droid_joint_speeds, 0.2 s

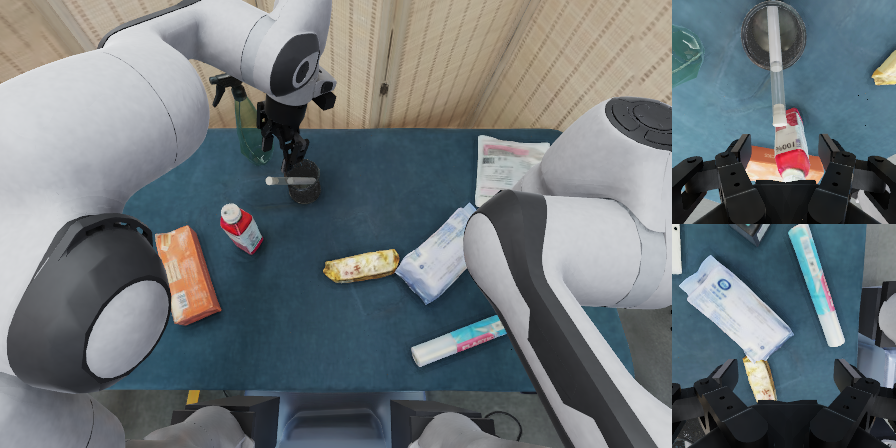R joints 0 -40 -1 -154 1 112 45, 324 -255 310, -3 3 -100, -100 2 3, 85. L joints -2 23 -18 -97 16 98 -20, 557 124 235, -26 26 -93, -75 -66 3, 60. Camera 135 -16 879, 39 2 -92, 2 -100 -1

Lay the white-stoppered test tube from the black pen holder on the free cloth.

[0.00, 0.00, 0.00, 0.00, 0.00, 0.00, 0.00, 0.00, -0.10, 0.24, 0.05, 0.32, 0.02, -0.17, -0.14, 0.29]
